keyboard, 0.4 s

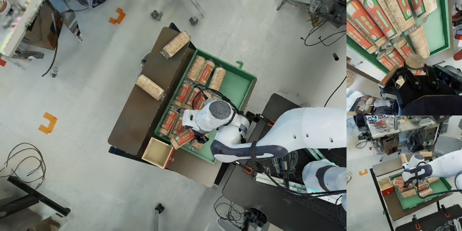R 85 1097 58, -20 97 -17, 54 -3 -84, 54. Camera 1225, 0 99 12, 100 0 0

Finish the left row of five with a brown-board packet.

> d81 f28 s8 k2 q17 j2 x40
